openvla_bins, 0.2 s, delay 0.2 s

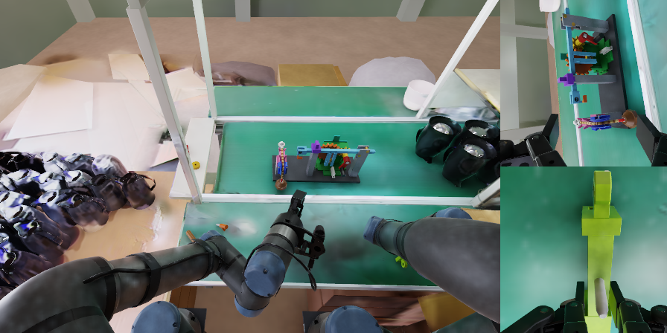R 553 273 923, 5 43 90, -99 -8 10, 24. L 152 113 748, 42 -34 84, -11 90 42, 72. Camera 914, -1 -65 -76

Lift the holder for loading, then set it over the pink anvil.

128 123 122 128 128 128 0 128 128 128 128 128 128 208
